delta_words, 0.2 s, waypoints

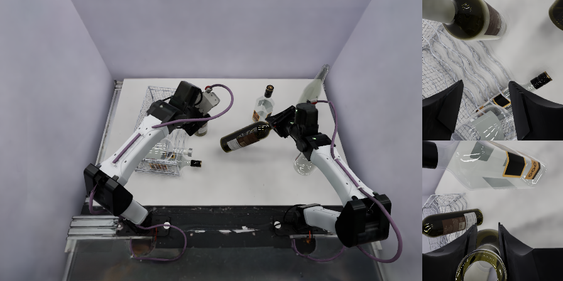R 240 761 522, -21 53 82, 60 74 -32, 27. L -78 723 497, 25 77 58, 63 32 -70, 62. Camera 961, 0 87 49, 100 0 0

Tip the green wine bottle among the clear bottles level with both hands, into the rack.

R left 30 up 34 away 2 tipaway 5 cw 4 tipleft 14 close 27 L right 11 up 23 away 31 tipaway 3 cw 4 tipright 17 close 1
